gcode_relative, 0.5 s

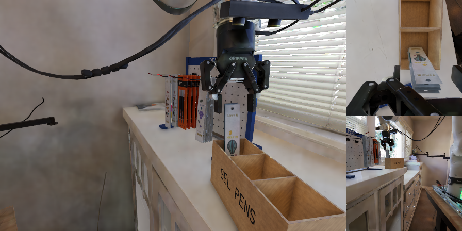R 516 -273 177, -11 -15 -98, -83 56 0, 71. Camera 163 -463 272, 66 70 -27, 73 -68 0

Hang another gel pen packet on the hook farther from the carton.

G91 G1 X0.0 Y0.0 Z0.0 A0.0 B0.0 C0.0 S19.3
